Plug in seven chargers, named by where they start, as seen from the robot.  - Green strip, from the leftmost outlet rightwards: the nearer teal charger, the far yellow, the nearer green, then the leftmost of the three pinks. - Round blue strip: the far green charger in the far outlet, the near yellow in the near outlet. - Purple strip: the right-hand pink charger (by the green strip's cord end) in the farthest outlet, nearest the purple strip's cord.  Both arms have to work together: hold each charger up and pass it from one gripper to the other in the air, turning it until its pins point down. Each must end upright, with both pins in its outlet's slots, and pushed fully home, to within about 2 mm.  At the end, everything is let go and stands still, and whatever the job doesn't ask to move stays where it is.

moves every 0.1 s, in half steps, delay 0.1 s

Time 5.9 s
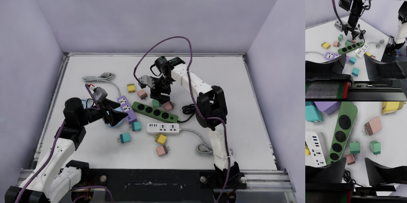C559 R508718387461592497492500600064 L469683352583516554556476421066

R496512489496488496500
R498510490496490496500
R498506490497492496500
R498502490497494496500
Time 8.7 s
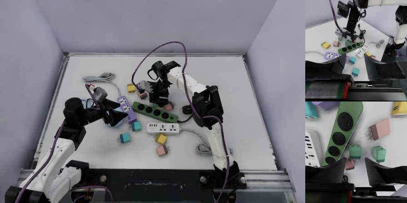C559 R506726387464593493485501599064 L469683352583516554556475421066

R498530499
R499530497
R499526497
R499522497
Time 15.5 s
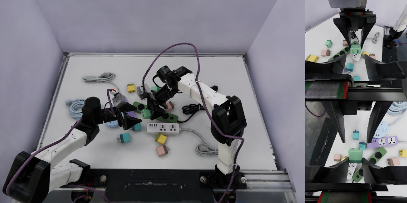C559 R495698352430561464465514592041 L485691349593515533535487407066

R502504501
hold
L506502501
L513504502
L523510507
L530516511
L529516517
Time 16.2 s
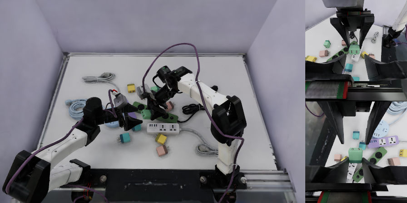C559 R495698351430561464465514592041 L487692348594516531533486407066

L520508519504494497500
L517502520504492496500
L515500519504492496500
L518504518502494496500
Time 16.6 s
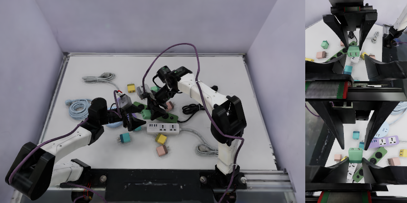C559 R495698351430561464465515592041 L491694349594516530532487406066

L516506517502494496500
L512504515502492496500
L512502515504492497500
L511500514504492497500
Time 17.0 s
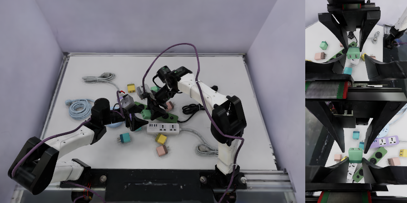C559 R495698351430561464465515592041 L493695350594515530532487406066

L506502514501494498500
L504502515501494498500
L503500513501494498500
L503500513501494498500
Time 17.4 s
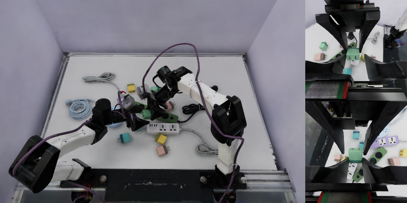C559 R495698351430561464465515592041 L494696350594515530532487406066

L501500512501494498500
L502500510
L501498507
hold
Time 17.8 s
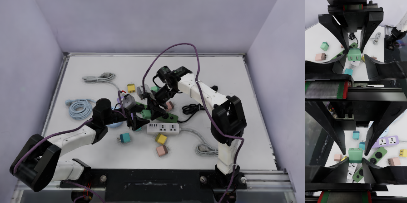C559 R495698351430561464465515592041 L494696351594515532534488407066

hold
hold
hold
hold
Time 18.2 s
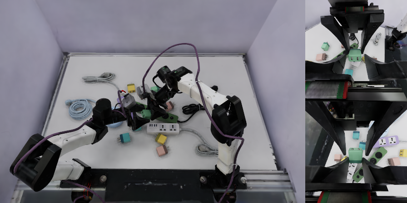C559 R495698351430561464465515592041 L494695351593514533535488407066

L501502498500500500460
L501502498500500500460
L501502498500500500460
L498502499500500500460
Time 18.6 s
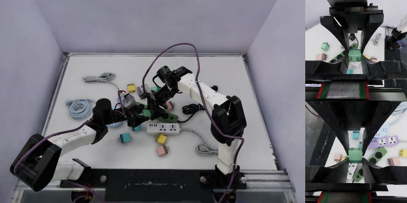C559 R495698351430561464465514592041 L494695351593514533534488407041

L498502499500500500460
L498502499500500500460
R500502500498500499524
R500502500498500499524
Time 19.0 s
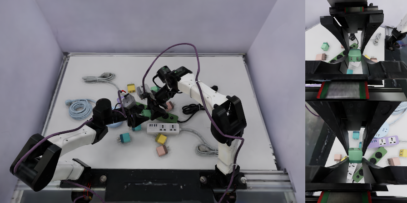C559 R495698351430561464465514592041 L494695351593514533534488407041

R500500500500500500523
hold
R500496500
R500496500
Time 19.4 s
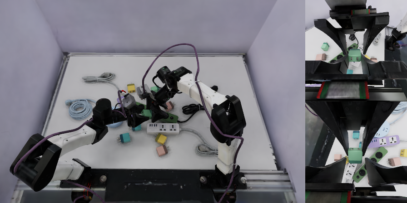C559 R495699351430561463465515592064 L494695351593514533534488407041

R500496500
R505488503
R510480507 L498504499
R527464518 L501506503496496504490
R539448529 L504506504494494508490
R559458548504504500500 L508510511488488514490
R571480549504506497500 L512508517483484521490
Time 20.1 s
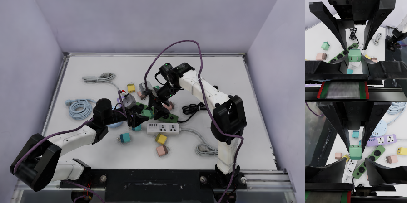C559 R498694355430562465465513593064 L494696352593516534536487408041

R566498538500504496500 L512502522484484519490
R566512538503504495500 L508504524484480523490
R565516544505504494500 L504514522481480524490
R570520551508506493500 L505518521478478527490
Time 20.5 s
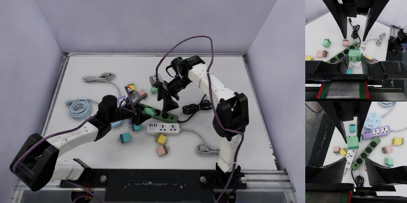C559 R508694362429562468470513594064 L497696354588525540544484412041

R557518542507504495500 L503516517482482522490
R556518544507504495500 L503518517481482524490
R558518545509504496500 L503518517479482523490
R569520555510506494500 L505514521478480525490
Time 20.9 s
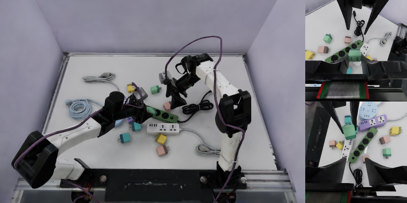C559 R517697368429565473474512596064 L498698357582537544553483417041

R557516547509506496500 L504510515481482520490
R559516548508506493500 L501510512480482521490
R560518546508504493500 L501512512480480521490
R567520554508506493500 L505512516478480525490
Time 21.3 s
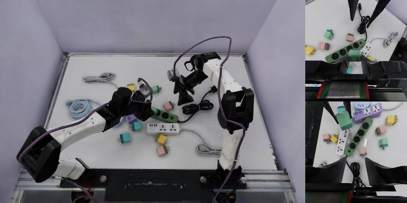C559 R526700375428566478479510597064 L499699359575547547560482422041

R557518542507504495500 L503508513483484521490
R563518543507506495500 L501510512482482522490
R562518542508504493500 L499512511478480525490
R562516547508506493500 L503510513478478525490
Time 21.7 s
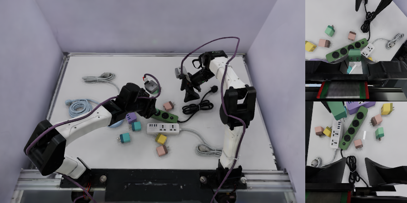C559 R536704383429568484484507598064 L501701362565558548568483429041

R558518545505506494500 L505512516474474529490
R554516536504504493500 L501518516471470535490
R532508521 L502520519467468539490
R518502509 L498522517466466541490
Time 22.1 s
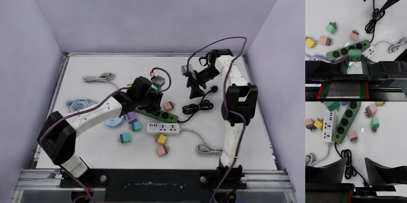C559 R544707389430570488488504599064 L505702367553570548577485438041

R507498499 L492526512464464545490
R504496500 L486526506463464546490
R504496500 L482530500467468544490
R504496500 L475534492469472540490
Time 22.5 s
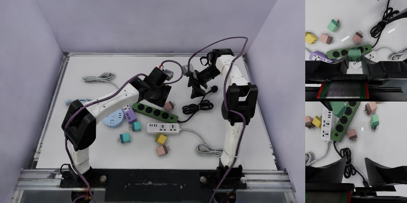C559 R545707390430571488487504599064 L510704373534583544587490452041

R504498500 L466528483475480532490
L468524479481486524490
L471518478489490517490
L479514485494494512490
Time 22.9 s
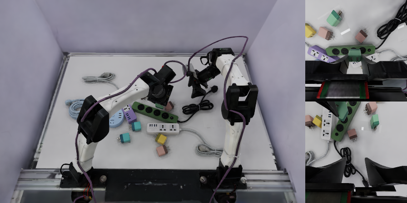C559 R545706390431571488487504599064 L509709373520591537592496461041

L483516489495496511490
L486518488495496511490
L486524488495496511490
L486526488495498509490
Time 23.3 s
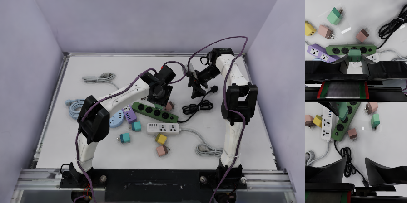C559 R545707390431572488486504599064 L508710373518591537593497462041

L486522488495498509490
L488516489496498507490
L490508493497498505490
L490506493497498505490
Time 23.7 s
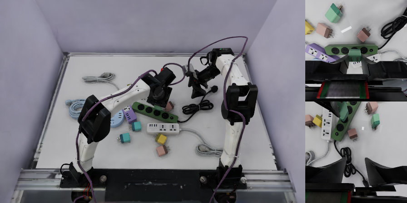C559 R545707390431572488486504599064 L508712373517592536593498463041

L489506490497498505490
L489506490496498507490
L489506490496500507490
L490504493497500505490
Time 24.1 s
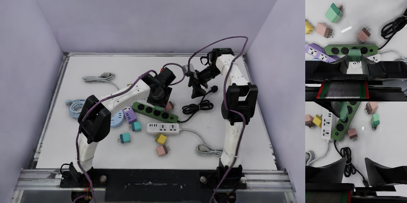C559 R545707390431572488487504599064 L507713372516592536593498463041

L492504494
L494502495
L496502496
hold
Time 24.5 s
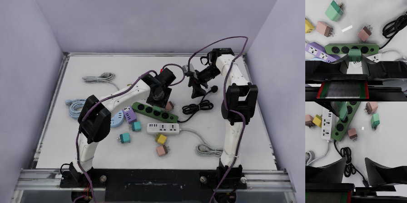C559 R545707390431572488487504599064 L506713372515592536593499463041

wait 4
L501502503
L501506503
L501508503
L501510503
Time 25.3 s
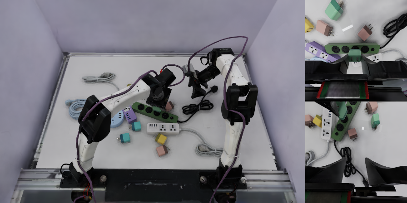C559 R545707390431572488487504599064 L506713371514593535593500463041

L503512504
L504510506
L505508507
L505504507
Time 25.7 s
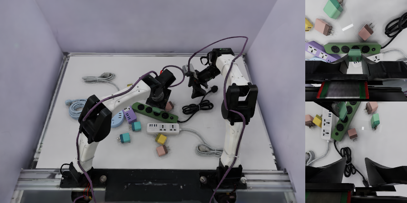C559 R545707390431572488487504599064 L506715371513593534593500463041

L505502507
L505500507
L505500507
L504500506
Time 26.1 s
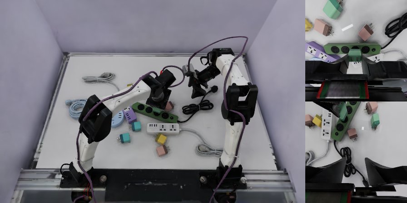C559 R545707390431572488487504599064 L506715371513593534593500463041

L503500504
hold
L499502502
L500506500
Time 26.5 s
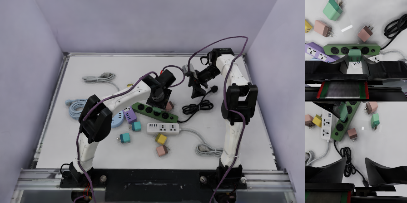C559 R545707390431572488487504599064 L507715372514593535593500463041

L498512499
L500512500
L500508500
hold
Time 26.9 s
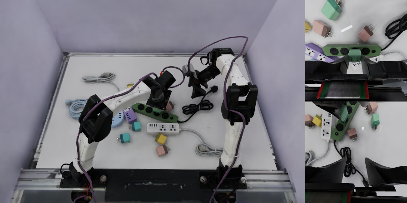C559 R545707390431572488487504599064 L506717372514593535593500463041

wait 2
L500504500
L500508500
L500512500
L500514500
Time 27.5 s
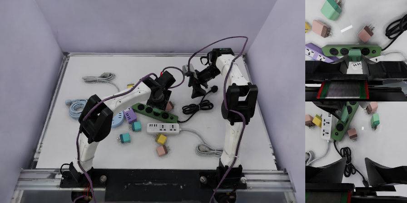C559 R545707390431572488487504599064 L506718372514592535593500463041

L492532489495500506490
L482552478487500512490
L478562473484500514490
L471570469480500517490
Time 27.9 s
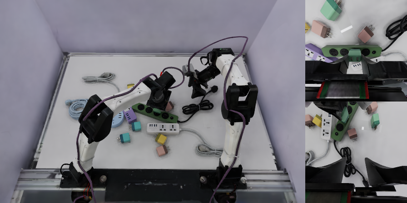C559 R545707390431572488487504599064 L507718372514592536593500463041

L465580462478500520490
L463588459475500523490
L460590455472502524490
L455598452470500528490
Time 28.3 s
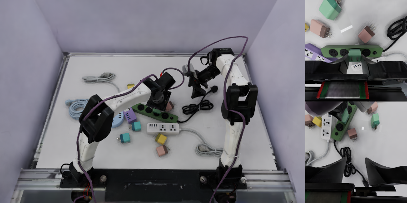C559 R545707390431572488487504599064 L506719372514592536593500463041

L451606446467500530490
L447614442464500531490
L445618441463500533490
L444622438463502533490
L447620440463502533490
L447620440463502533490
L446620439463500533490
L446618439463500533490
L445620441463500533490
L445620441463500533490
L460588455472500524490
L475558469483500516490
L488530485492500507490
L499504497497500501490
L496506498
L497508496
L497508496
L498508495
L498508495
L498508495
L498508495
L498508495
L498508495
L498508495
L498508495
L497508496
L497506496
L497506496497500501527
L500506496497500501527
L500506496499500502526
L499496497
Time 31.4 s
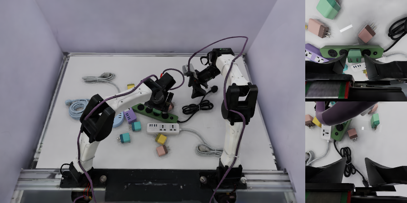C559 R545707390431572488487504599064 L506722371513593534593501463066

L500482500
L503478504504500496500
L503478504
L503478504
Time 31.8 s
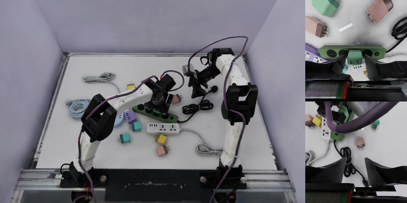C559 R545707390431572488487504599064 L506723371511594533593502463067

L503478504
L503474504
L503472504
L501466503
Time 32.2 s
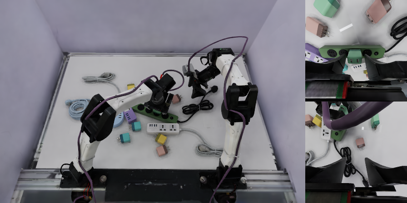C559 R545707390431572488487504599064 L506722371512593534593501463067

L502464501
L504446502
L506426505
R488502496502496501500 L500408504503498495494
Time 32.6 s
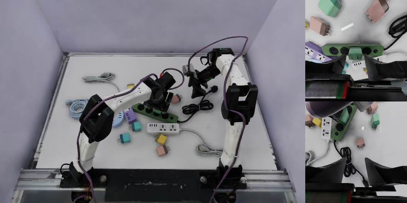C559 R545707390431572488487504599064 L506718371512593533593501463067

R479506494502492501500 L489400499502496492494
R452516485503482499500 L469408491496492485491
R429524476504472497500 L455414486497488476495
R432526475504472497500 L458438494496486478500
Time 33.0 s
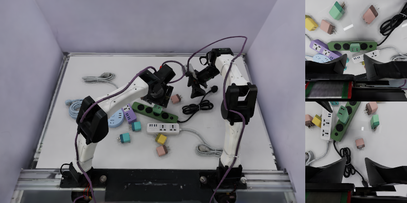C559 R543707390431572487484503599064 L505705370516592535593497464059

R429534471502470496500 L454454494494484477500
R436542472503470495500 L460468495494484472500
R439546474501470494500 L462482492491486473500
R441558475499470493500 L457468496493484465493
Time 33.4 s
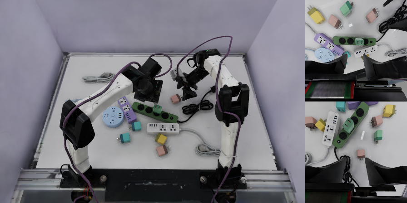C559 R532707386433572480472500596064 L497696369522591535595488471058

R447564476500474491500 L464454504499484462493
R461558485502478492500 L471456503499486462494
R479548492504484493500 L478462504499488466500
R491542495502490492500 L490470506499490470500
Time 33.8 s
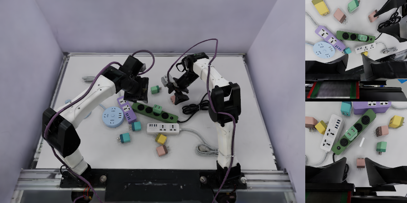C559 R522712382436572472460500592064 L487692366531589534595474480052

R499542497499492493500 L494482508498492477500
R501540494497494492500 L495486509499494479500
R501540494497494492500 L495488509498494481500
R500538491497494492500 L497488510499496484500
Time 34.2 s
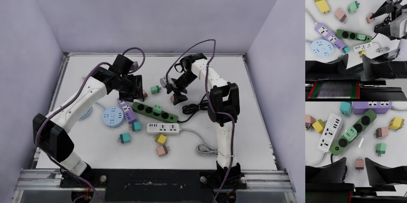C559 R521714383437572472458498591064 L483688365539585535592464486051

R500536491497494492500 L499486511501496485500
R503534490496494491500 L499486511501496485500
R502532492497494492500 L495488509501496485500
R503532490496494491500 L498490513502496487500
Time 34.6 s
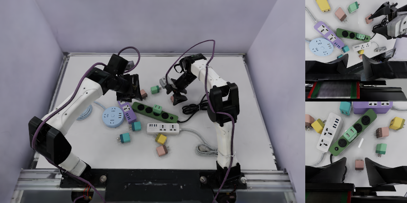C559 R520715383437573472457497590064 L482686365542584536591459489051

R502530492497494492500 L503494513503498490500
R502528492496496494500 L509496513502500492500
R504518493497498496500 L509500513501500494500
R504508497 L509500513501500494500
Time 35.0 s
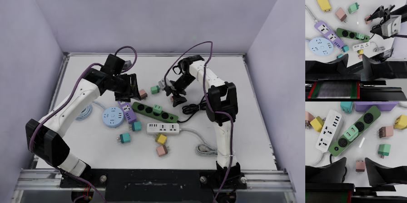C559 R520718382440574470455500589064 L481685364543582536590457490051

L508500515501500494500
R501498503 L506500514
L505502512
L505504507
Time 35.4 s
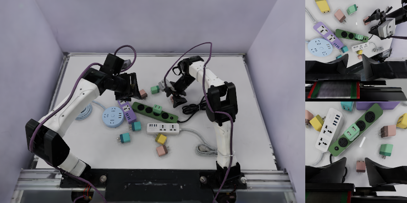C559 R521719381440574470455500589064 L481684365545581537589455489051

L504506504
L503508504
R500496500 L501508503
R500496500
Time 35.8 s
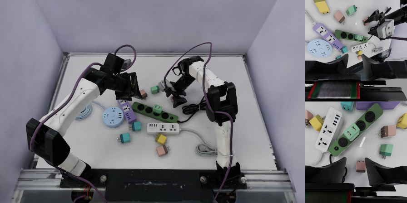C559 R521719381440574470455500589064 L482685366546581537588455489051

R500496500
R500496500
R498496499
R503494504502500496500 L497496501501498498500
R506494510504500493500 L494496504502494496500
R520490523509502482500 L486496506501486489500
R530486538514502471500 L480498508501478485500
